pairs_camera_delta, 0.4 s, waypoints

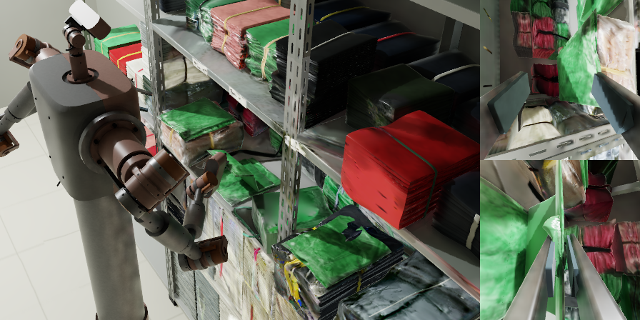R -55 15 2157, 32 -31 90, 27 -88 -40, 9. L -352 -221 2256, 94 22 26, -31 85 42, 60. Camera 1378, 0 -82 -58

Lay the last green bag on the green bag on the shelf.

R: position x=-10 y=+19 z=+8 rotation rx=-0.2 ry=+0.0 rz=+0.4 grip=-9 | L: position x=+1 y=+0 z=+0 rotation rx=-0.2 ry=+0.0 rz=-0.1 grip=-1
